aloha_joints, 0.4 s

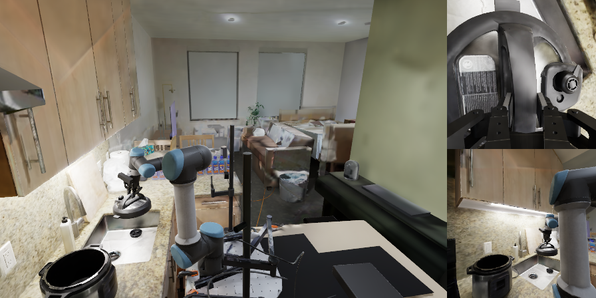R joints -235 -87 105 -125 -84 249, 454 -365 385, 25 -16 -95, 80 -53 30, 25. Camera 91 998 1042, -14 -95 -28, -99 15 0
[-4.101, -1.513, 1.838, -2.176, -1.458, 4.351, 0.30]

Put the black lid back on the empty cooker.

[-3.859, -1.705, 1.856, -2.020, -1.478, 4.418, 0.00]
